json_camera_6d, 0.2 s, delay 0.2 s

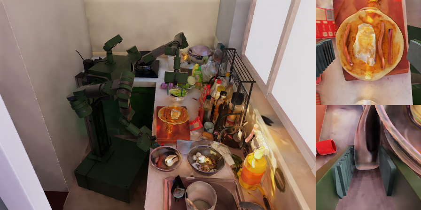R 6 269 1434, 72 61 32, -6 52 -85, 28. L 117 -79 1621, -6 97 23, -99 -9 12, 86. Camera 1052, 0 -83 -56
{"right": {"position": [0.006, 0.269, 1.434], "rotation": [0.689, -0.598, -0.409, -0.056, 0.519, -0.853], "gripper": 0.028}, "left": {"position": [0.117, -0.079, 1.621], "rotation": [-0.135, 0.224, -0.965, -0.989, -0.087, 0.118], "gripper": 0.086}}

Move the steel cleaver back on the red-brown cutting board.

{"right": {"position": [0.007, 0.265, 1.435], "rotation": [0.667, -0.639, -0.382, 0.016, 0.525, -0.851], "gripper": 0.010}, "left": {"position": [0.117, -0.079, 1.621], "rotation": [-0.135, 0.224, -0.965, -0.989, -0.087, 0.118], "gripper": 0.086}}
